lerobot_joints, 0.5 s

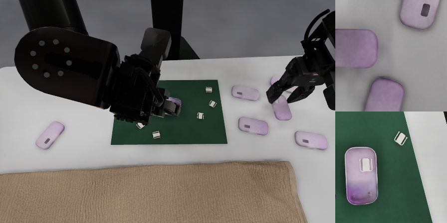R joints -84 -1 132 -24 -37 -57 75, 447 -40 74, -37 12 -92, 30 95 1, 61. L joints -78 58 -94 -81 136 59 49, 416 327 37, 0 0 -100, 0 -100 0, 47. Camera 715 -23 559, -47 1 -88, 4 100 -1
{"right_j1.pos": -84.0, "right_j2.pos": -0.6, "right_j3.pos": 131.9, "right_j4.pos": -24.4, "right_j5.pos": -37.1, "right_j6.pos": -57.0, "right_j7.pos": 74.8, "right_grip.pos": 64, "left_j1.pos": -77.7, "left_j2.pos": 57.7, "left_j3.pos": -94.2, "left_j4.pos": -80.6, "left_j5.pos": 136.2, "left_j6.pos": 58.8, "left_j7.pos": 48.6, "left_grip.pos": 49}

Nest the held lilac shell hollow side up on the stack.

{"right_j1.pos": -102.3, "right_j2.pos": -9.7, "right_j3.pos": 136.0, "right_j4.pos": -69.1, "right_j5.pos": -21.7, "right_j6.pos": -29.2, "right_j7.pos": 53.1, "right_grip.pos": 65, "left_j1.pos": -77.7, "left_j2.pos": 57.7, "left_j3.pos": -94.2, "left_j4.pos": -80.6, "left_j5.pos": 136.2, "left_j6.pos": 58.8, "left_j7.pos": 48.6, "left_grip.pos": 41}
